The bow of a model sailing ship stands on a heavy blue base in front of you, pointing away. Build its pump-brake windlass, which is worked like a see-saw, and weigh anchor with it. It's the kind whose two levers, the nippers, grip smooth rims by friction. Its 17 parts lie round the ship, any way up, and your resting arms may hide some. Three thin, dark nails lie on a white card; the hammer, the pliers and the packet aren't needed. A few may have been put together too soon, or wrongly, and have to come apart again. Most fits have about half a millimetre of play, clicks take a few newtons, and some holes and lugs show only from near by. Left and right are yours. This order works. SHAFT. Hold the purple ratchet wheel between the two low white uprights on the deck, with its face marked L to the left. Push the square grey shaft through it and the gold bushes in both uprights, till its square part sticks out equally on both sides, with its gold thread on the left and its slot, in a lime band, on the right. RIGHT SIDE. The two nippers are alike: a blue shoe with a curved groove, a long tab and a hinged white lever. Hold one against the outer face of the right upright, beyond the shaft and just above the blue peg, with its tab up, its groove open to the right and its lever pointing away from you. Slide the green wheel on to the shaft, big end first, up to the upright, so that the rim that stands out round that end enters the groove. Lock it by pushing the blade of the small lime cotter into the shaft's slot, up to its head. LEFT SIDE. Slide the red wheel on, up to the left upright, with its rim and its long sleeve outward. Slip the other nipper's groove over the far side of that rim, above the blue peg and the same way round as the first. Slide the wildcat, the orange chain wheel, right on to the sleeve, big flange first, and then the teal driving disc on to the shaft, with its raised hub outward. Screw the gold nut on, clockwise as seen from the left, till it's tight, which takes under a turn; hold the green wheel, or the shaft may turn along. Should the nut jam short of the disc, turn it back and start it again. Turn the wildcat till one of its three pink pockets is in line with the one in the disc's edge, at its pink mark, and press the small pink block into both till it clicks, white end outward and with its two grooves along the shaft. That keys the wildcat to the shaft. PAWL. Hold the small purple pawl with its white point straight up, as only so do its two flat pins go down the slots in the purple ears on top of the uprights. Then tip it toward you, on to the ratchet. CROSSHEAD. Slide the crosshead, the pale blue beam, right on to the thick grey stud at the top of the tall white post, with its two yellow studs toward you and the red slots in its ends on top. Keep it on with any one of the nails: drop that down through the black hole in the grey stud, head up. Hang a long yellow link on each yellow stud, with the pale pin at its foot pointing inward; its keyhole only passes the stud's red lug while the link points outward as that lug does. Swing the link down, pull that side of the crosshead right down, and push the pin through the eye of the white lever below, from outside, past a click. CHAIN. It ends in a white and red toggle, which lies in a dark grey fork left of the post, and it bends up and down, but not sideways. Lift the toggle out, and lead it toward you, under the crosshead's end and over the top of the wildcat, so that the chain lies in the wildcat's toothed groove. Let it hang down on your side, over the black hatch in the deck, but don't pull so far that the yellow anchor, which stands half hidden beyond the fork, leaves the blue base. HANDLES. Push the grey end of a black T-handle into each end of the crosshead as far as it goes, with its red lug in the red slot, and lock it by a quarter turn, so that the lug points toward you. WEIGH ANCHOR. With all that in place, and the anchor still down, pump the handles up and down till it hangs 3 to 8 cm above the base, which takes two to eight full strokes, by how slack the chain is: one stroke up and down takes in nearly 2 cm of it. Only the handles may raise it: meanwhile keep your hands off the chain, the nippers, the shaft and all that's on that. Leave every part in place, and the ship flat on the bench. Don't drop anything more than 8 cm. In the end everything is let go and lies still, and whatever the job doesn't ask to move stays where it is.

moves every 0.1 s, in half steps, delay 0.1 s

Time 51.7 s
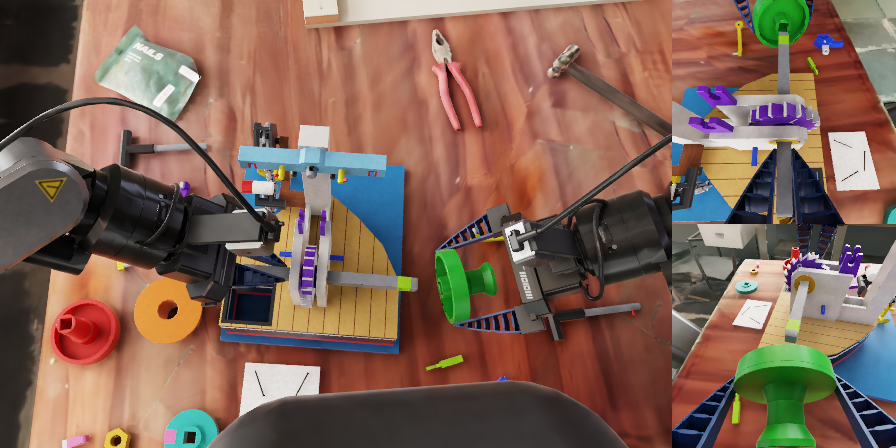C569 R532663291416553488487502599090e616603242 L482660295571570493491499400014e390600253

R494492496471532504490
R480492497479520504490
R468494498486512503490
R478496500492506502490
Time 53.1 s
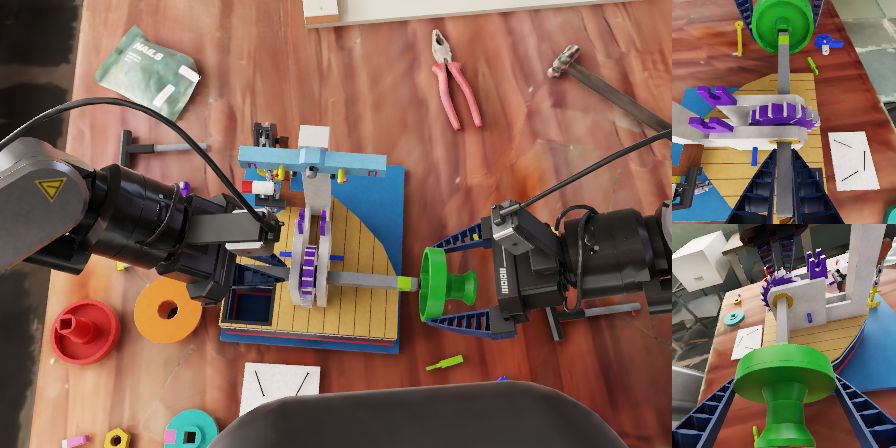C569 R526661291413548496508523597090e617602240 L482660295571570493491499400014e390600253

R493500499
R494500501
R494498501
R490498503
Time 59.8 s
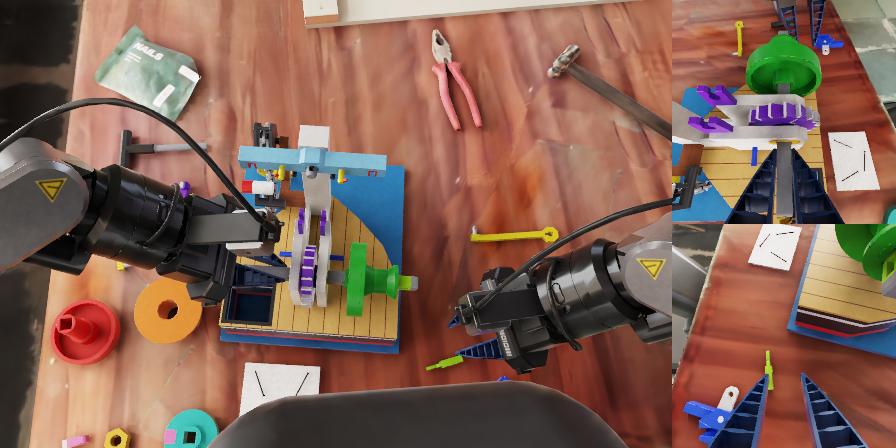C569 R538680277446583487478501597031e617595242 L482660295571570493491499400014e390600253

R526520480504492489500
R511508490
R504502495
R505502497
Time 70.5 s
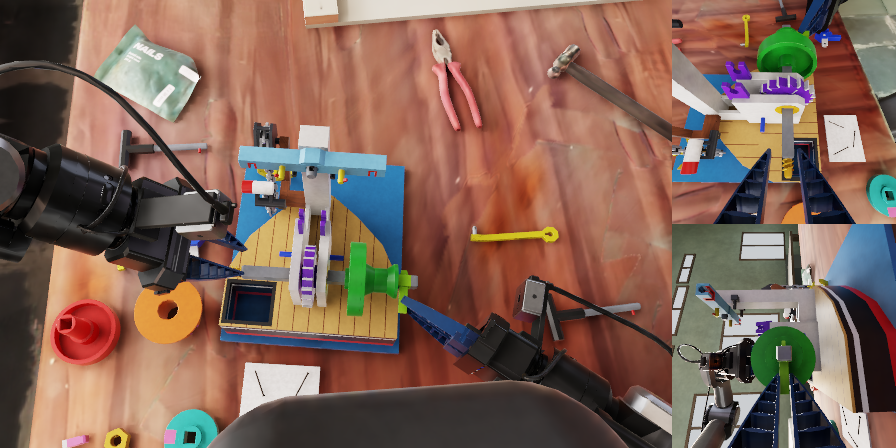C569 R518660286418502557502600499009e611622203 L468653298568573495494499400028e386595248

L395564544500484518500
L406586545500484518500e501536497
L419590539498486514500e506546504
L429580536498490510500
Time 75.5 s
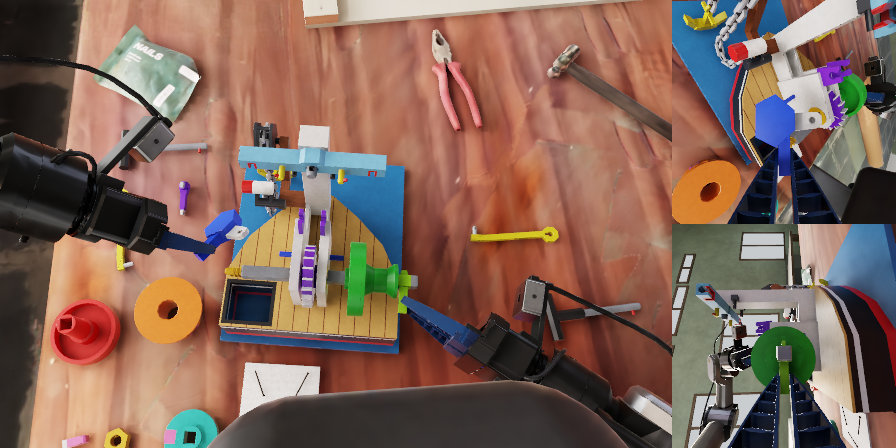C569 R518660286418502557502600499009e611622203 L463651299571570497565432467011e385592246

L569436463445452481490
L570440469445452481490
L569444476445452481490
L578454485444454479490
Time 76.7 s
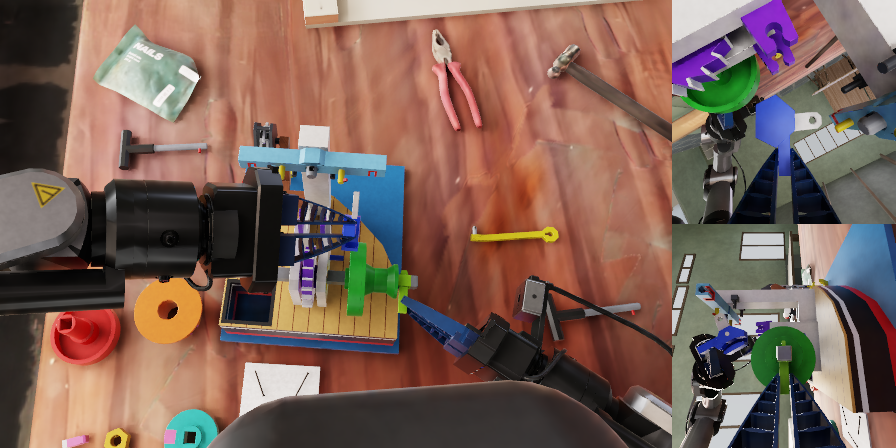C569 R518660286418502557502600499009e611622203 L502634300589542515508452587011e390582253

L489552510
L496538497e506508508
L499522498e506496508
L500516500
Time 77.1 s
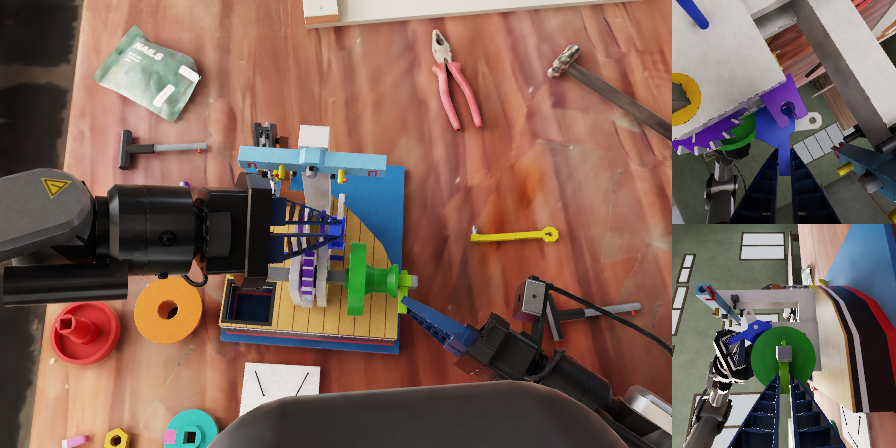C569 R518660286418502557502600499009e611622203 L500642303589542515507452588011e390587254

L500514500
L500516500
L500516500
L500508500
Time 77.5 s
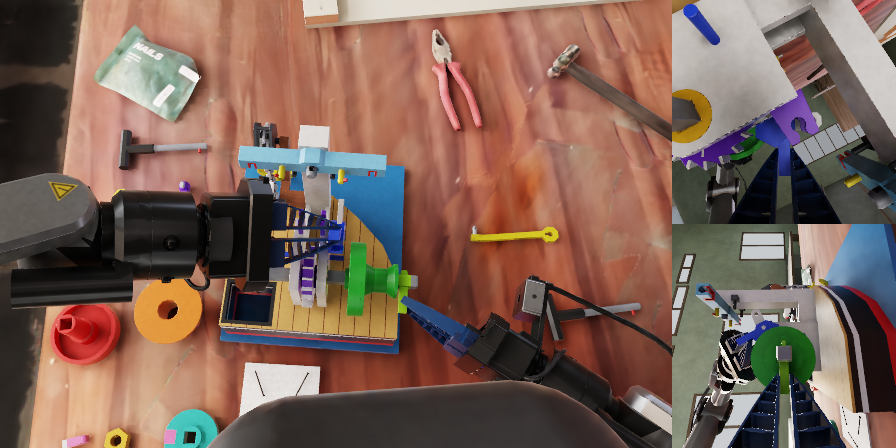C569 R518660286418502557502600499009e611622203 L500646302589543515508453588011e390588255

hold
hold
hold
R500500500 L501498502501498497490
R500500496 L501496502503496496490
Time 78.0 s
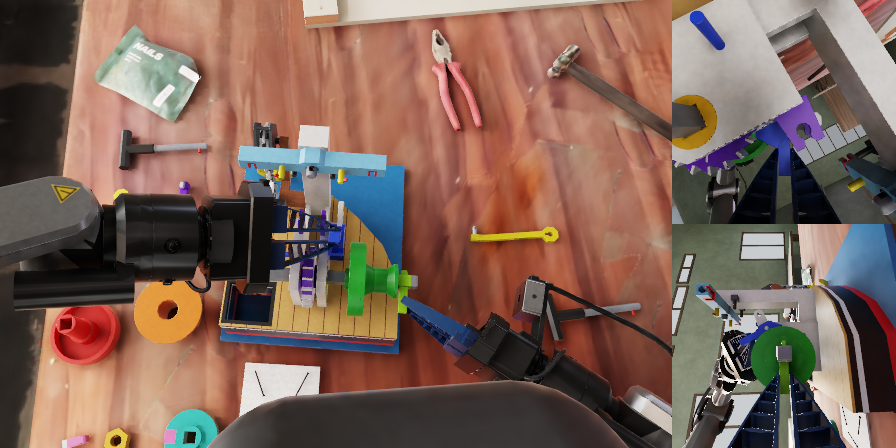C569 R518660286418502557502600499009e611622203 L500646302589542516507453588011e390589255

R495500496
R490500498
R487500500
R487498500
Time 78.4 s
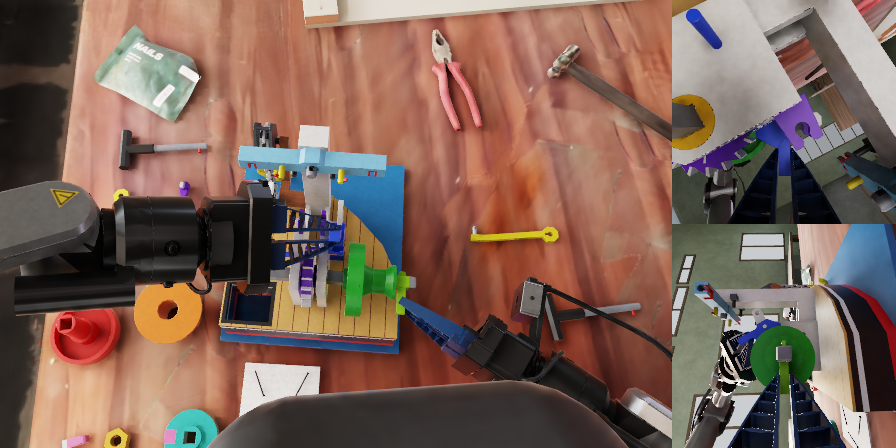C569 R517660286418502557502600499009e611623203 L500646302590541517506452587011e390589254

R487498500
R487500500
R487498500 Le502490504
R487498500 Le505490504
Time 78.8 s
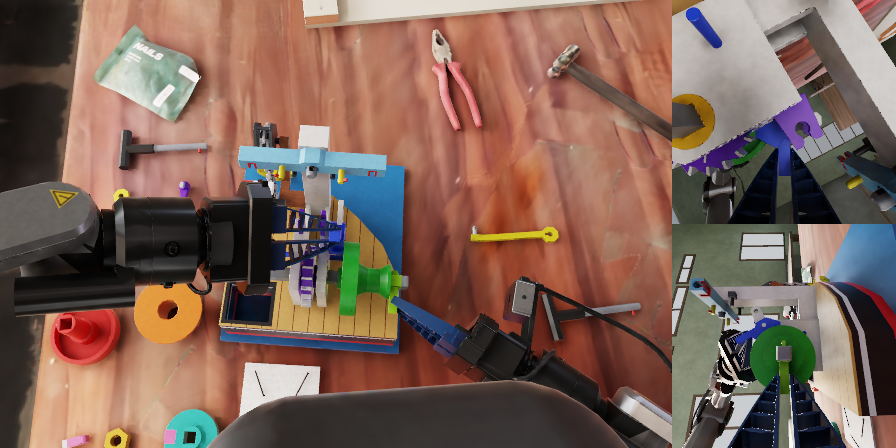C569 R515660286418502557502600499009e610624203 L500646302590541517505452587011e390589254

R490498498
R490500498
R488500499
R491500500
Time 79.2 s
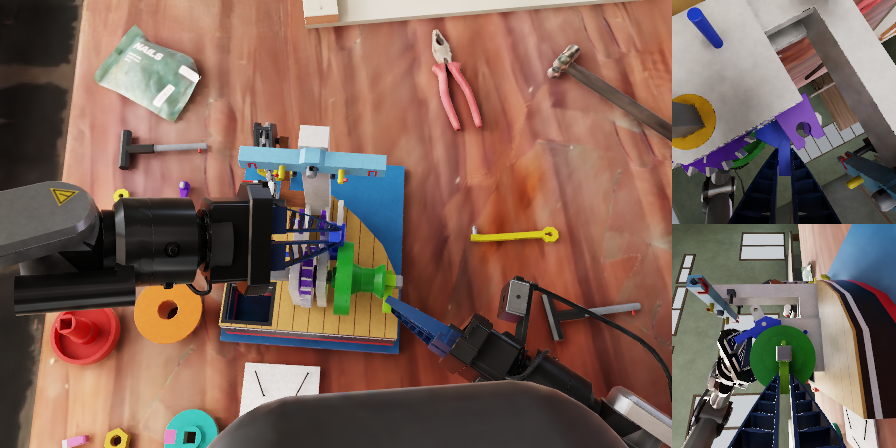C569 R513660286418502557502600499009e609625203 L500646302590541517505452588011e390589254

R491500500
R488500499
R490500498
R493500499
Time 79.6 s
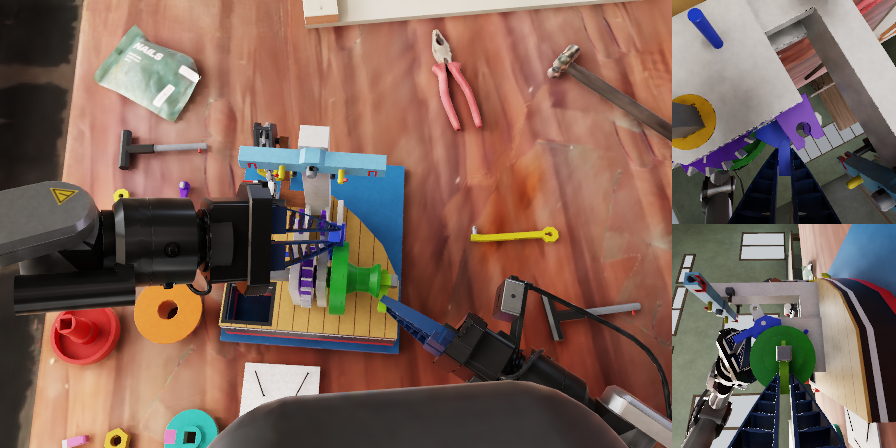C569 R512660286418502558502600499009e609626204 L500646302590541517505452588011e390588254

R495500498
R500500500 L500500500
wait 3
L500500500500500500514
L500500500500500500513
L500500500500500500510
hold
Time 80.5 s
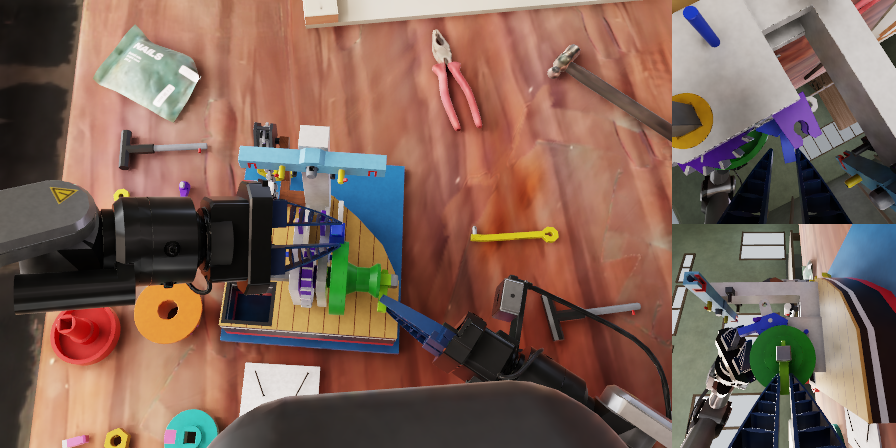C569 R511660286418502557502600499009e609626204 L500646302590541517505452587023e390588254

hold
hold
L479492495
L458484492
L435484495
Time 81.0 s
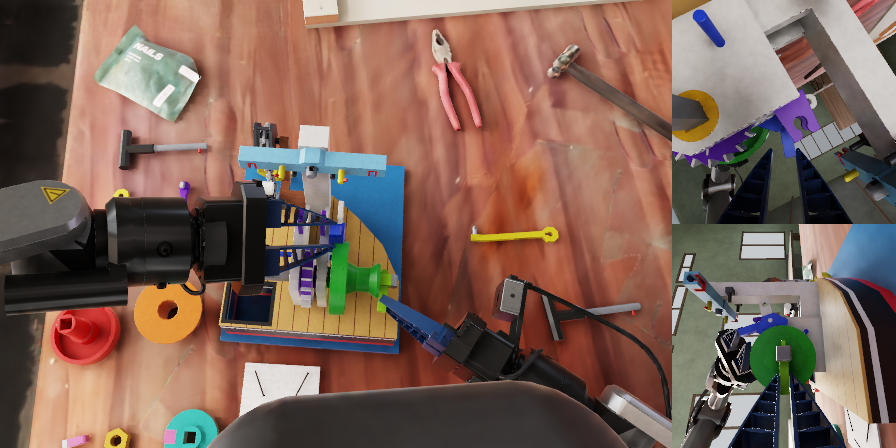C569 R511660286418502557502600500008e609626204 L497645302590541517505452587023e389587252

L420488498
L411500498516510505525
L410508494534522510525
L413516488547530514514
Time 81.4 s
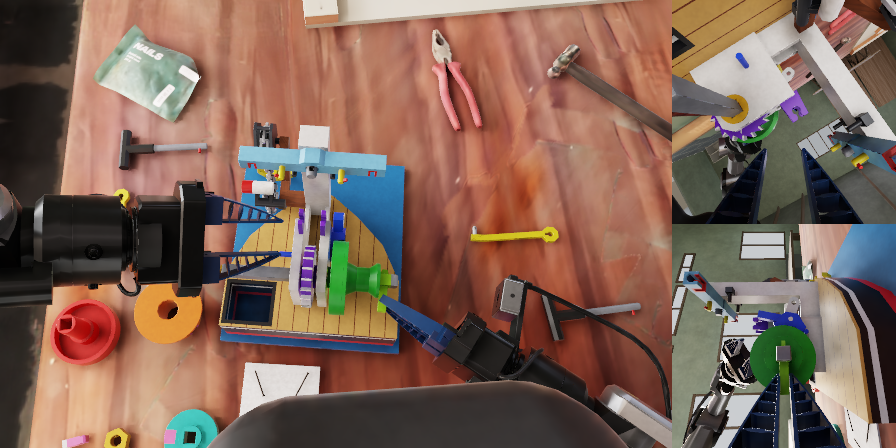C569 R511660286418502557502600500008e609626204 L481643300590541515512444582041e384584244

L417520482556536517500
L419520478558540518500
L418520479558540518500
L418524479557540516500e489508474
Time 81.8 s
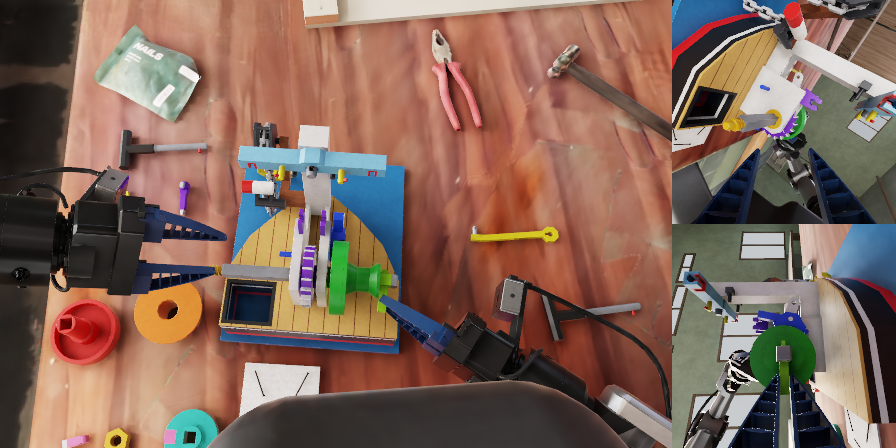C569 R511660286418502557502600500008e609626204 L464647296588547508539420544048e381583239

L418528481557540516500e490512476
L419530483557540516500
L422530484557540516500
L422532484556540514500
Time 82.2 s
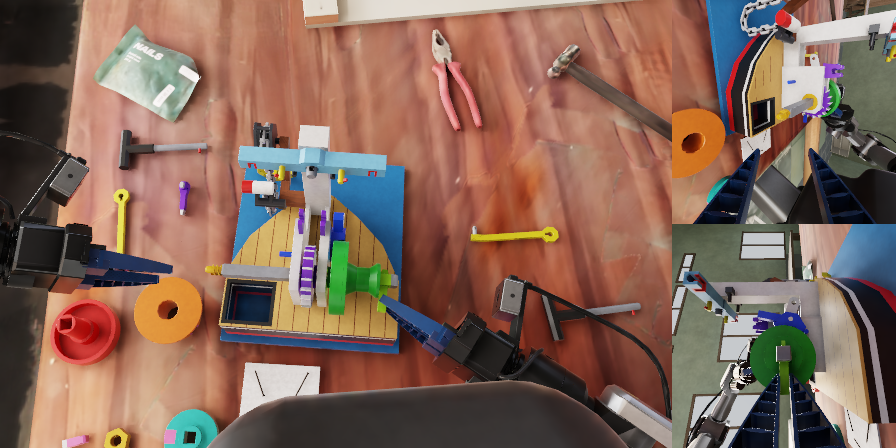C569 R511660286418502557502600500008e609626204 L447652292584555504555417491048e379584234

L420532484556542514500
L420532484555542515500
L420530484555542515500
L420532484554542513500
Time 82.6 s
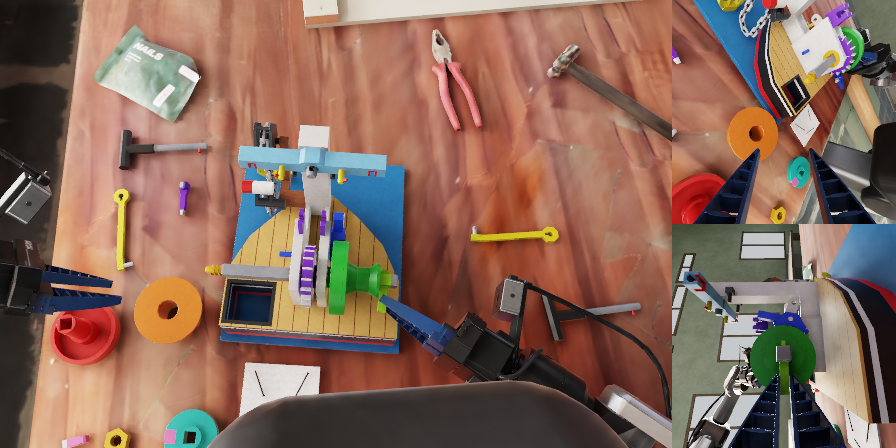C569 R511660286418502557502600500008e609626204 L431659288578562502551438440048e378585231

L422532484553540511500
L429532484548536511500
L436532485542532512500
L446532487537528510500
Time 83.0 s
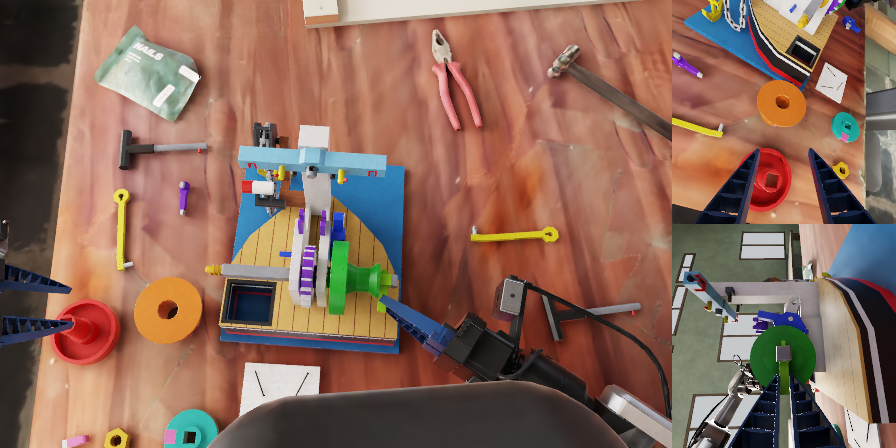C569 R511660286418502557502600500008e609626204 L416665286574567505531473409048e377585228

L451534487531524509500
L459538490526520507500
L468542489522518507500
L483526493511508504500
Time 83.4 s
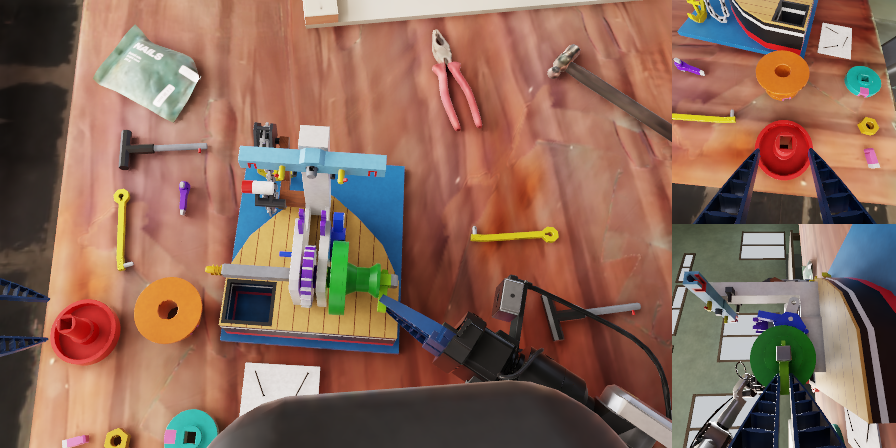C569 R511660286418502557502600500008e609626204 L406672283571570508515497401048e377587227

L495508498e499512494
hold
hold
hold
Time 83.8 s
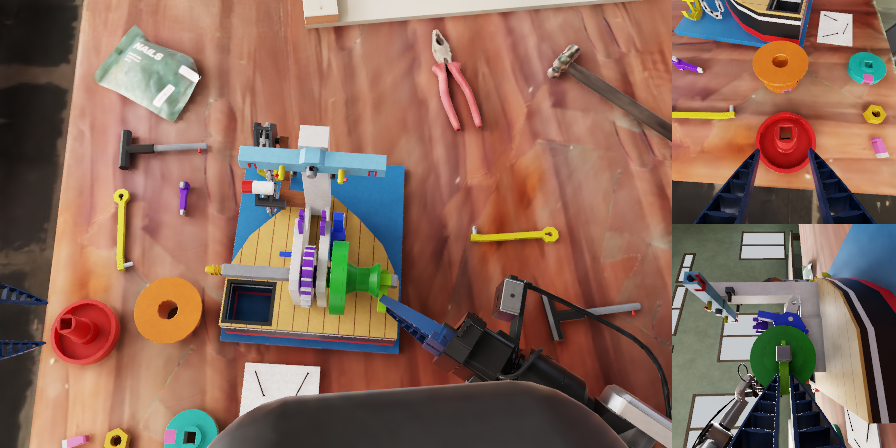C569 R511660286418502557502600500008e609626204 L405674283570571509513500401048e377589226

hold
hold
hold
hold
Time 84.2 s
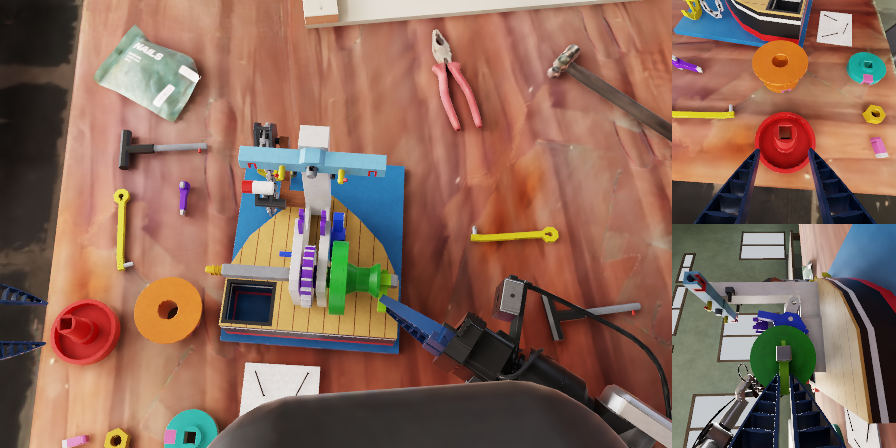C569 R511660286418502557502600500008e609626204 L405674283570571509513500401048e377589226

hold
L511510499
L520520499498502501500
L514514497
L513512500
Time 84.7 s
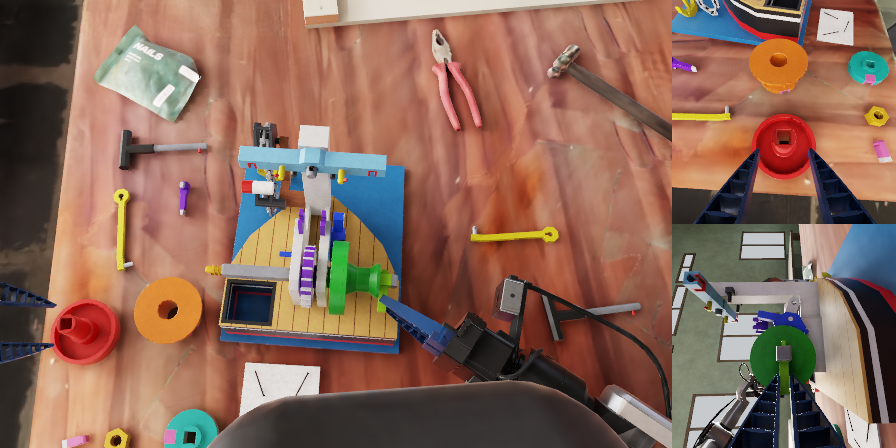C569 R511660286418502557502600500008e609626204 L407677283570571508512499401048e377590226

L514514502
L513510500
L509510500
L509510500
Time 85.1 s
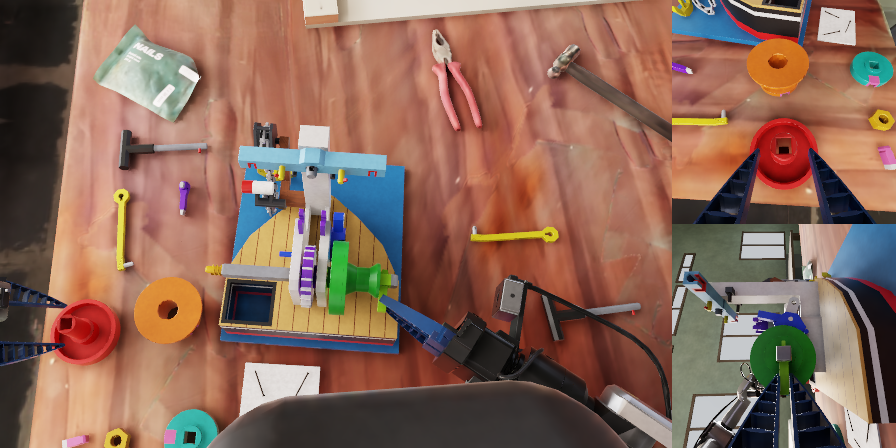C569 R511660286418502557502600500008e609626204 L409679283570571508512499401048e377591227

L511510499
L506506499
L506506499
L506508499
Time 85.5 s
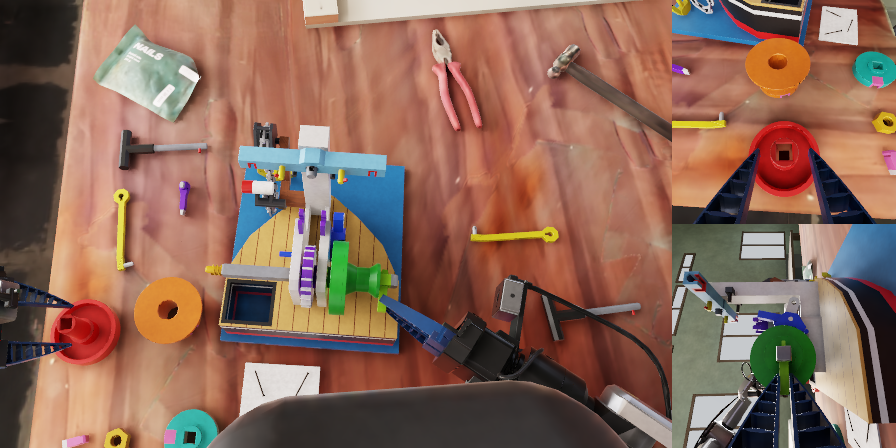C569 R511660286418502557502600500008e609626204 L411680283570571508512499401048e377592227

L508510498
L508508498
L505504497
hold
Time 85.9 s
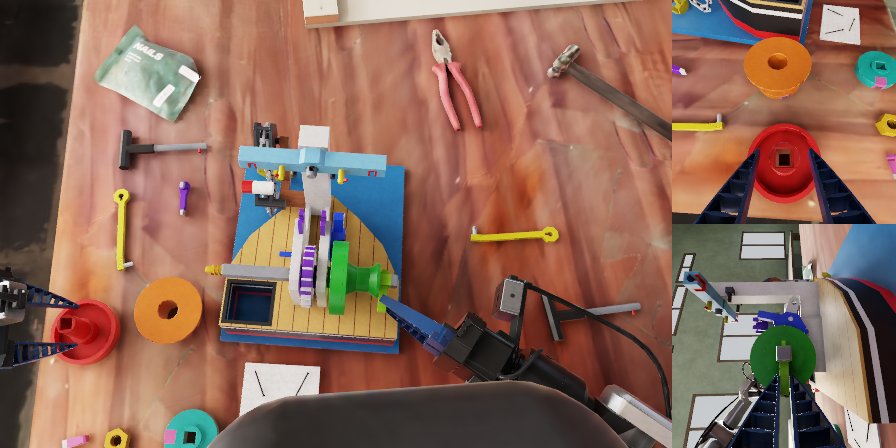C569 R511660286418502557502600500008e609626204 L412681283570571508512499401048e377593227

L499502498500500500463
L500502500500500500463
L500502500500500500477
L500500500500500500486
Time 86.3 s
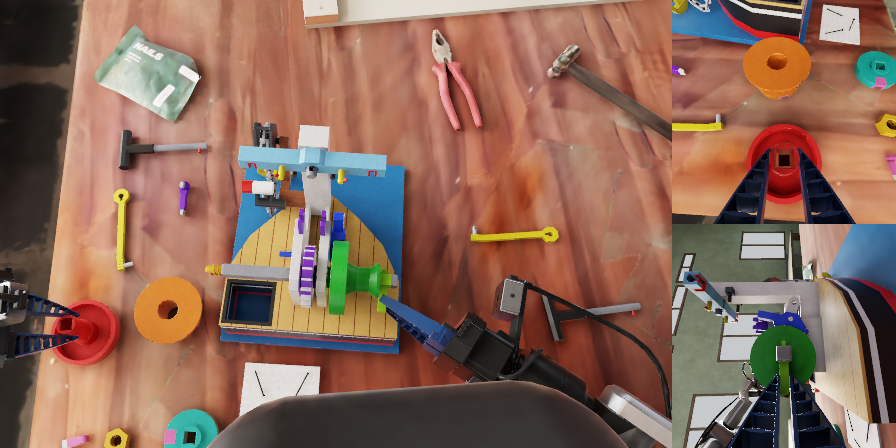C569 R511660286418502557502600500008e609626204 L412682283570571508512499401026e377592227

L500500500500500500486
L500500500500500500486
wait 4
L500476500
L500454500
L505436504494490492490
L513432507485482483490
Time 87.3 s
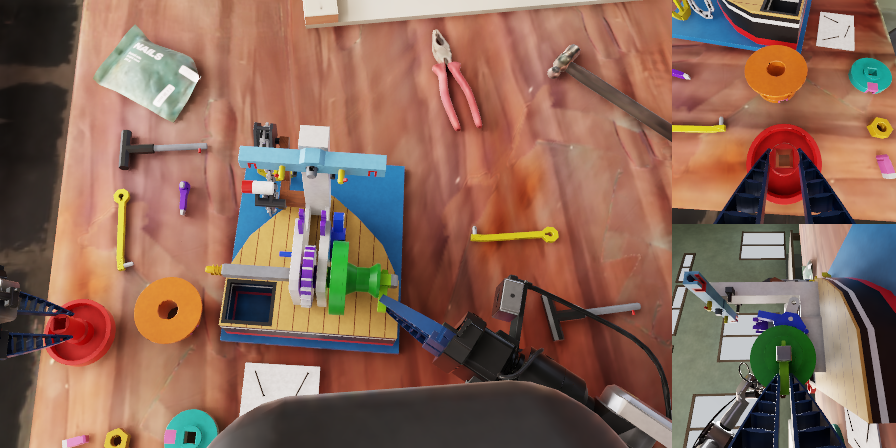C569 R511660286418502557502600500008e609626204 L412676283571570508514497401026e377590226

L522444511475470472490
L530456519468458464490
L540468518463454458490
L544474516461456455490
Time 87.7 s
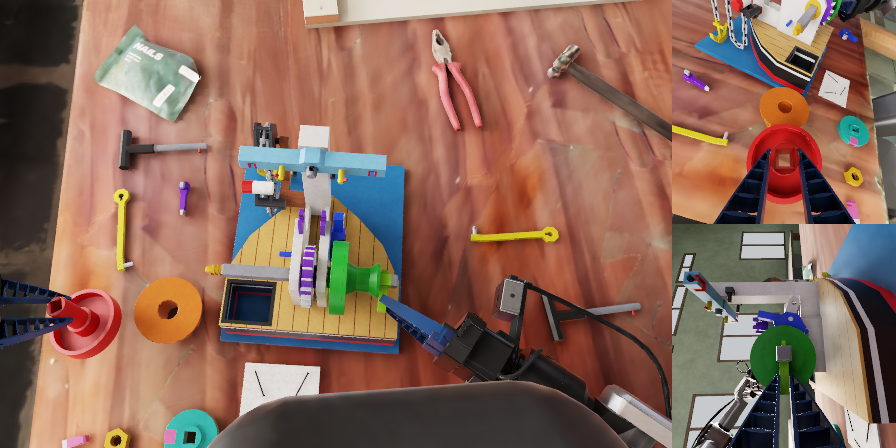C569 R511660286418502557502600500008e609626204 L418665286582555515534472410026e376589225

L545478518459458451490
L543480519457458450490
L542488521457460450490
L540494522459460449490
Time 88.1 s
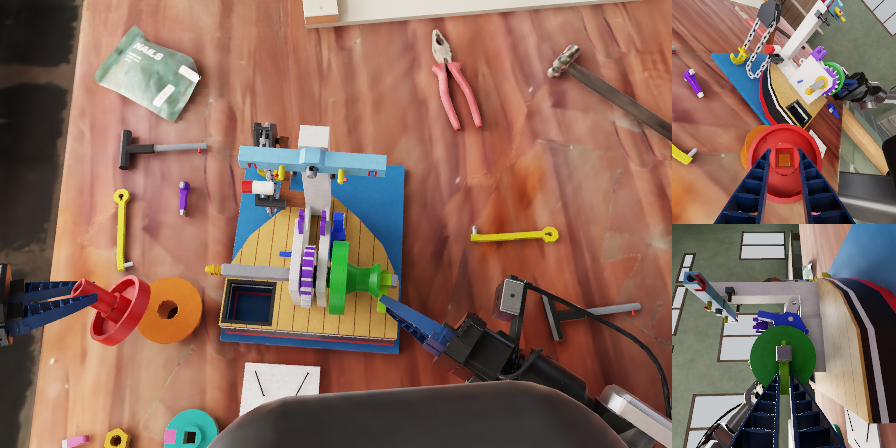C569 R511660286418502557502600500008e609626204 L427660290591530530543434438026e377596224

L540498522459462449490
L538500521459464449490e505548475
L535502520463468454490e504546473
L531500520467472456490
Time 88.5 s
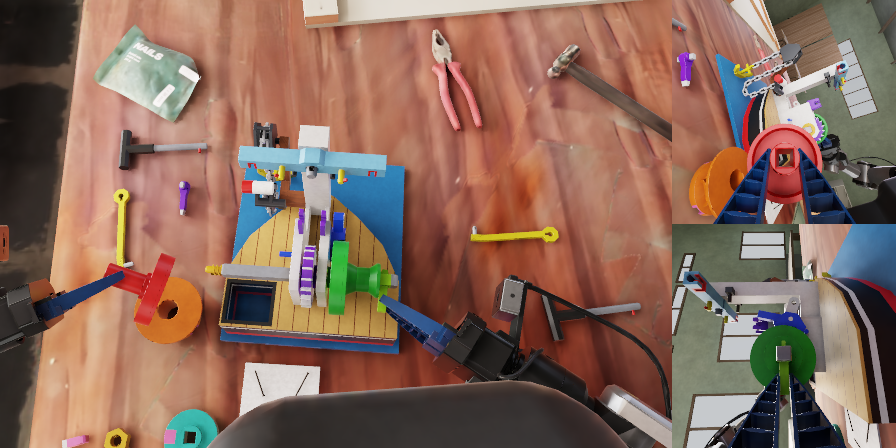C569 R511660286418502557502600500009e609626204 L435660296587510549526407473026e377604221

L525498519469476462490
L523498515474480466490
L531498509484486477490
L540496504490492485490
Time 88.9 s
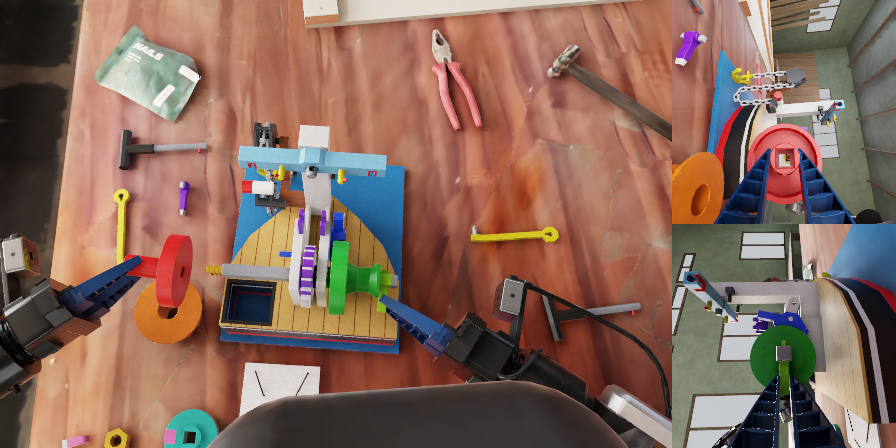C569 R511660286418502557502600500009e609626204 L440661299579500562504400496026e378610218

L530494501496496493490
L516494501
L510494502
L512494501
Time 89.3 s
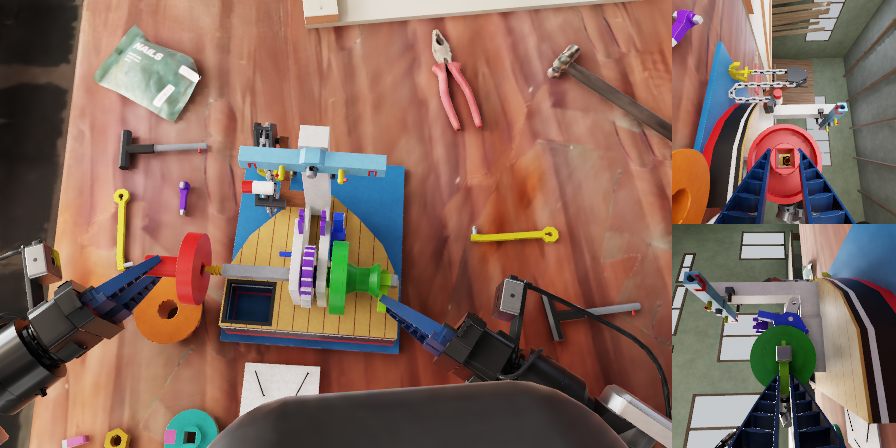C569 R511660286418502557502600500009e609626204 L445661299577499564500400499026e379611217

L507494501
L503494501
L499496503
L499496503
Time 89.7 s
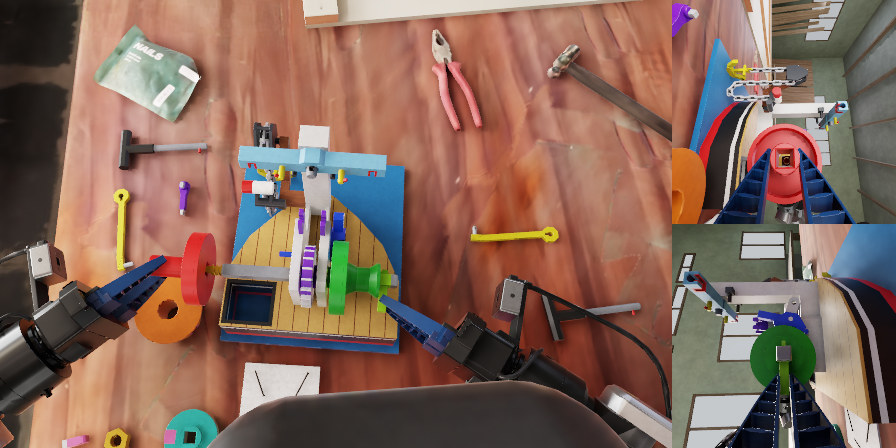C569 R511660286418502557502600500009e609626204 L447661299577499564499400499026e379611216

L499496503
L499494503
L498496501
L500496500
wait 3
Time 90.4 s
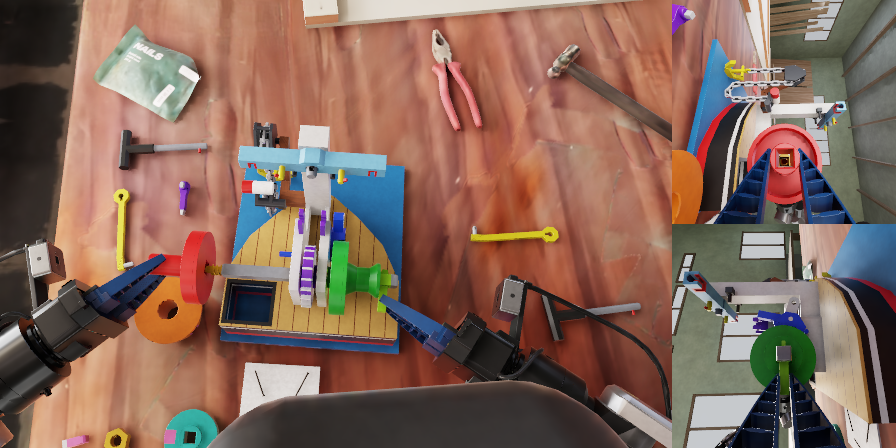C569 R511660286418502557502600500009e609626204 L447660299577498564499400498026e379612216

hold
L504502498
L507504496501500497490
L508502498
L508502498
L508502498
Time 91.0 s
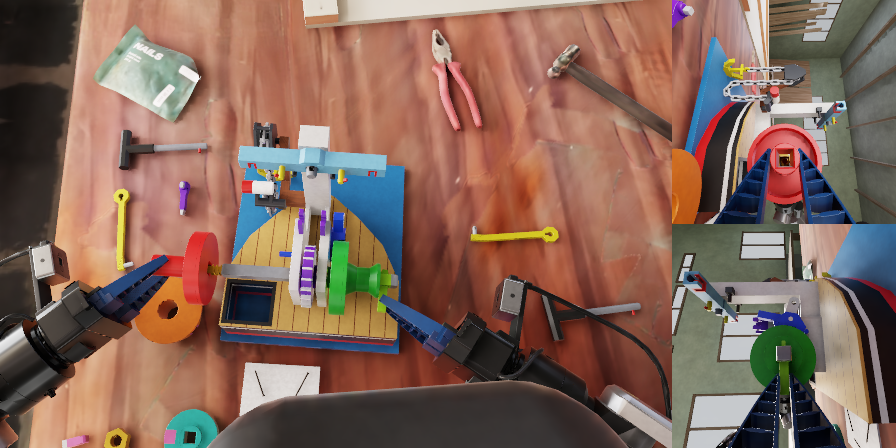C569 R511660286418502557502600500009e609626204 L448660299577497564498400498026e379612216

L508500498
L506500499
L506500499
L511500499
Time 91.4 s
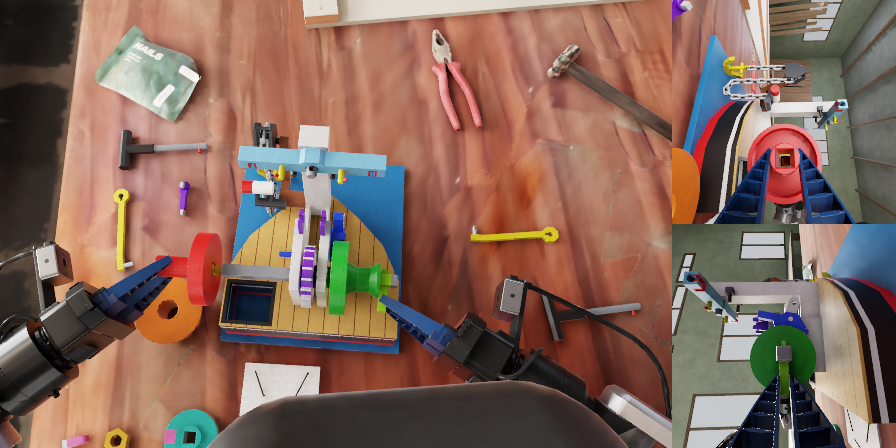C569 R511660286418502557502600500009e609626204 L449661299577497564498400498026e379613216

L513500498
L514500497
L510500497
L508500498
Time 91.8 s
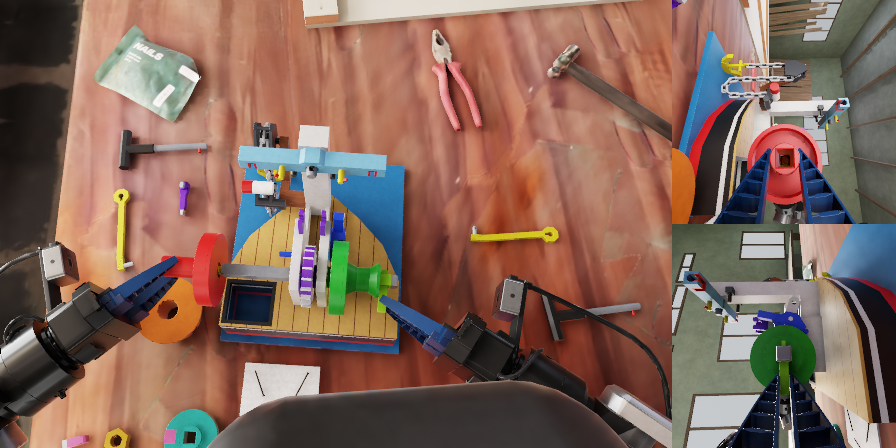C569 R511660286418502557502600500009e609626204 L451660299577497564498400498026e379613216

L506500499
L506500499
L506500499
L511500499
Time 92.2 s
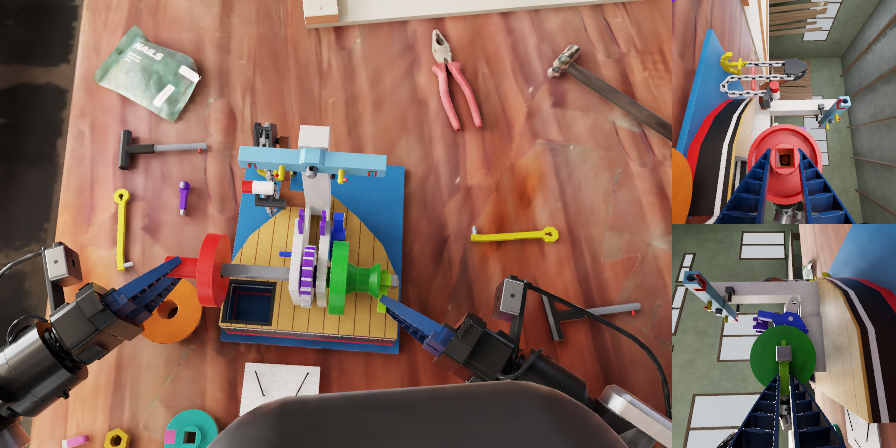C569 R511660286418502557502600500009e609626204 L452660298577497564498400498026e380613216

L513500498
L513500498
L509502500
L509502500
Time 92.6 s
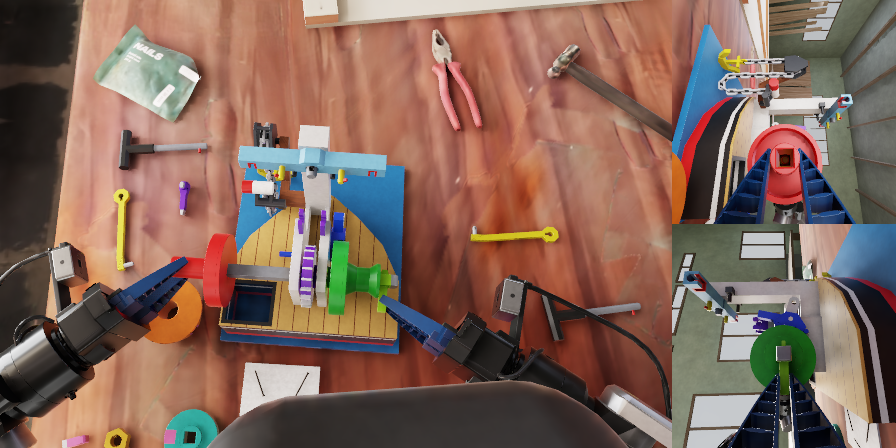C569 R511660286418502557502600500009e609626204 L454660298577497564498400498026e380614216

L511502499
L513500498
L508500498
L508502498
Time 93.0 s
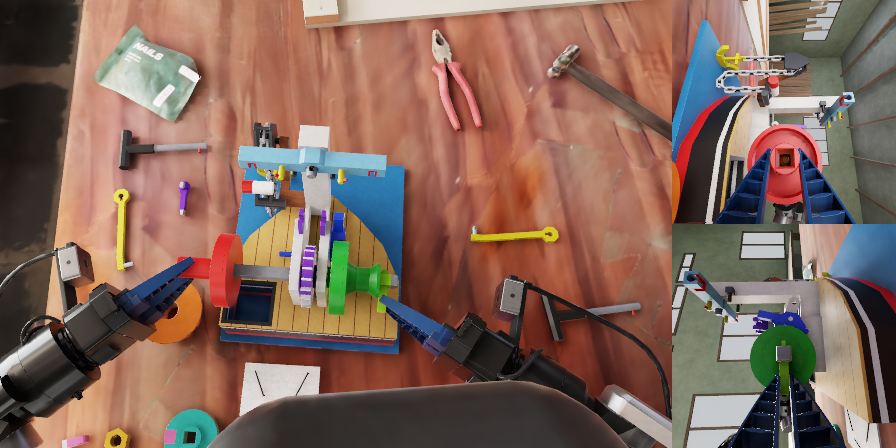C569 R511660286418502557502600500009e609626204 L456660298577497564498400498026e380615216

L513502498
L513502498
L508502498
L509500500
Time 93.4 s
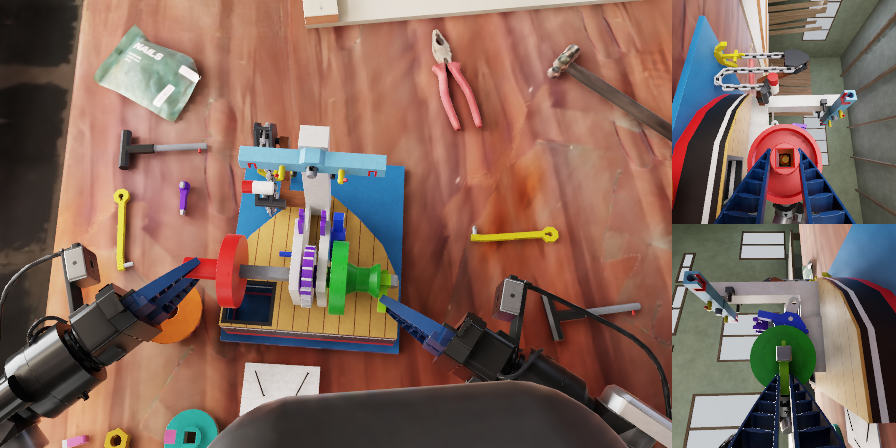C569 R511660286418502557502600500009e609626204 L457660298577497564498400498026e380615216

L513500498
L513502498
L508502498
L508502498
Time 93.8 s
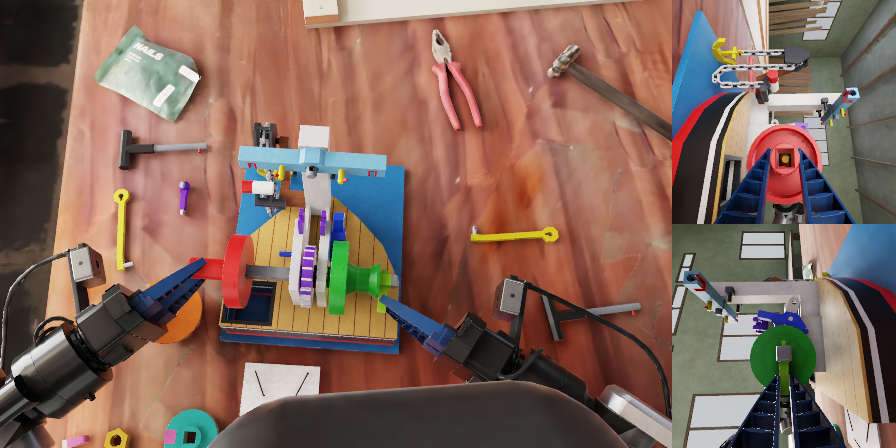C569 R511660286418502557502600500009e609626204 L459660298577497564498400498026e380616216

L513502498
L514500497
L511500499
L511502499
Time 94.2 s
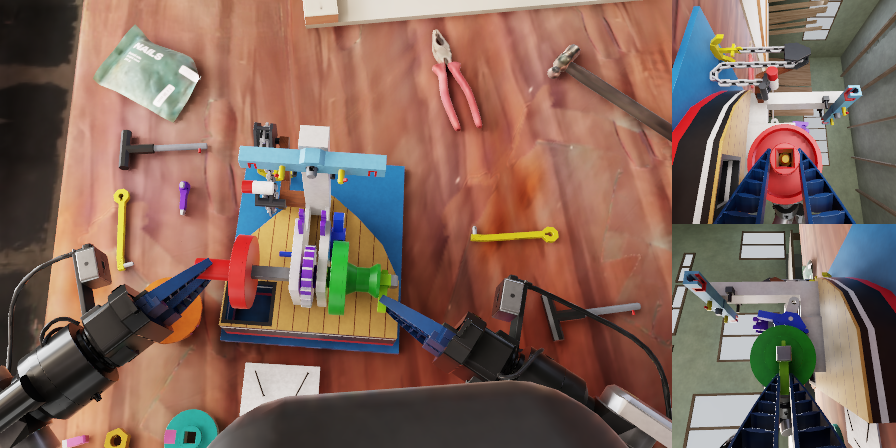C569 R511660286418502557502600500009e609626204 L461660298577497564498400498026e381616215

L513502498
L514502497
L510502497
L510500497
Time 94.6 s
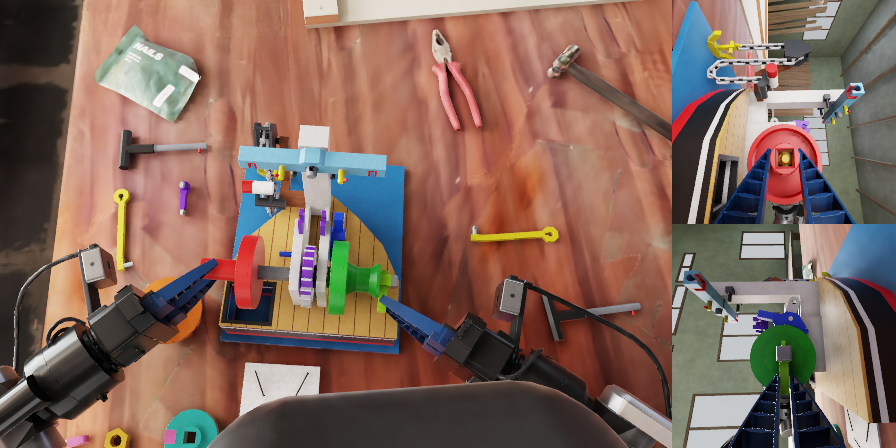C569 R511660286418502557502600500008e609626204 L463660298577497564498400498026e381617215

L513500498
L514502497
L511502499
L511500499
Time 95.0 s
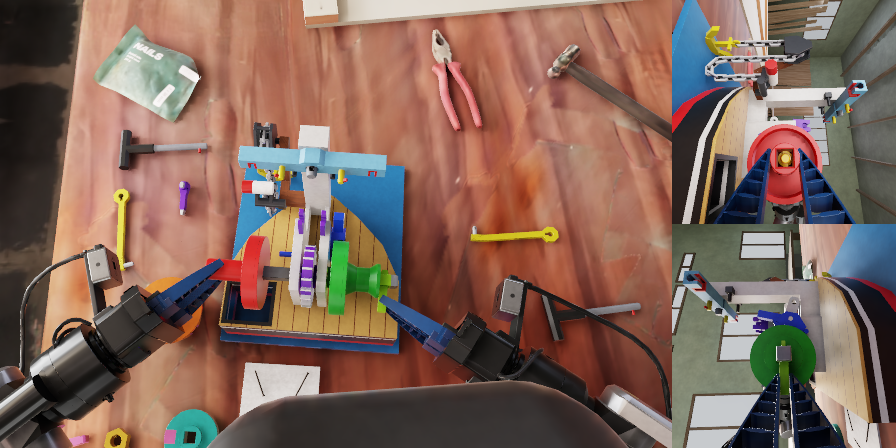C569 R511660286418502557502600500008e609626204 L465660298577497564498400498026e381618215

L514500497
L514500497e506512490
L510502497e504512491
L510502497
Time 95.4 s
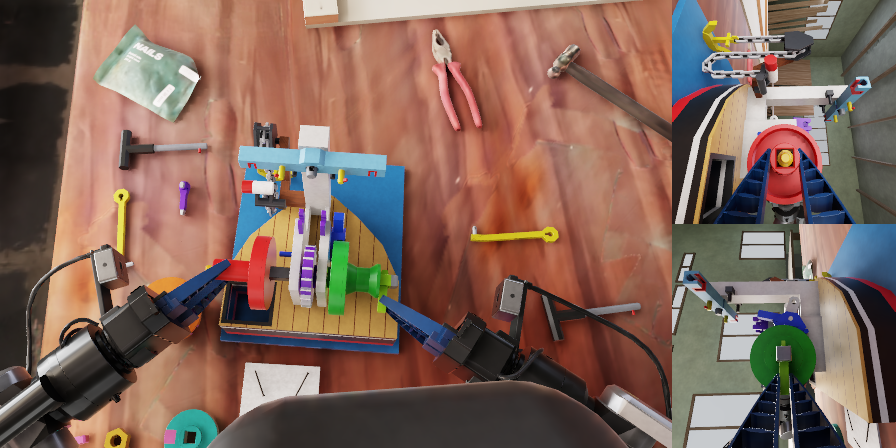C569 R511660286418502557502600500008e609626204 L467660297577497564498400498026e382619214

L513500498
L515500499
L511502499
L510502497
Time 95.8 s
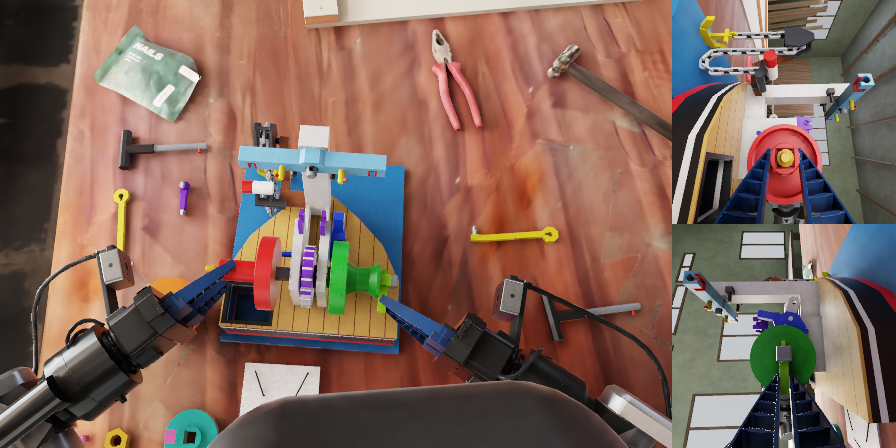C569 R511660286418502557502600500008e609626204 L468660297577497564498400498026e383620214

L513500498
L514500497
L511502499
L511500499
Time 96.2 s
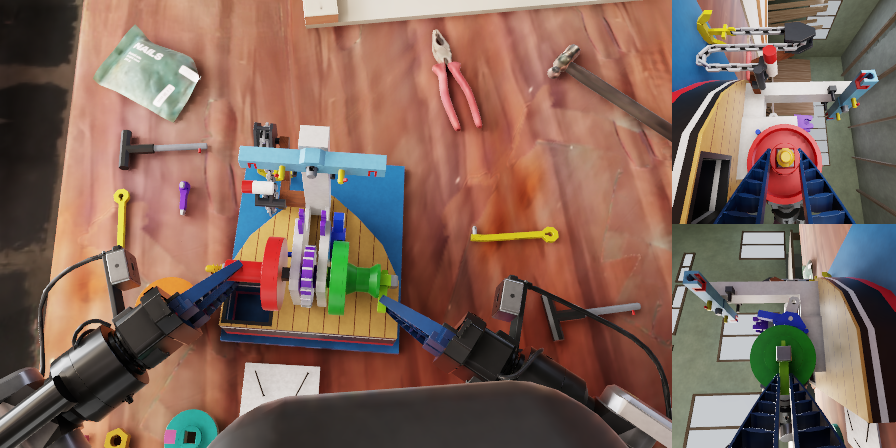C569 R511660286418502557502600500008e609626204 L470660297577497564498400498026e383621214

L513500498
L513500498
L508500498
L506500499
